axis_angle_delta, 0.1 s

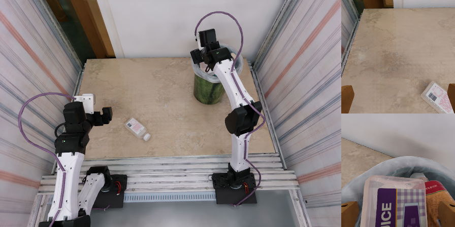R 551 -179 308, 80 -7 -60, 17 -93 33, 79. L 258 313 264, 82 3 -57, 4 -100 -1, 92. Camera -161 -1 969, 49 -1 -87, -2 -100 0

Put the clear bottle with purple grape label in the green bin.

right position: -0.2 -0.3 1.4; rotation: 0.65 -0.70 -0.29 2.2; gripper: 7.9
left position: 0.0 0.0 0.0; gripper: 9.2
